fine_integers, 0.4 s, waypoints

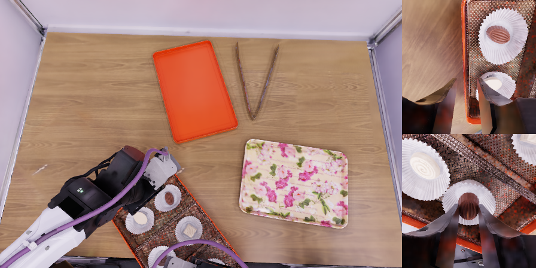R 29 -27 53, 9 34 -93, 96 -28 -1, 26. L 217 154 78, 22 -26 -94, -77 -64 -1, 29. Camera 171 3 752, 29 1 -96, 3 -100 0
2872,-2689,5302,-23111,-17324,-4182,2643,21747,15421,7803,26858,-12529,4735,2884

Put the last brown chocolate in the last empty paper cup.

2845,-3067,4010,-23383,-17319,-4077,1602,22153,15173,6481,26901,-12413,4799,2781
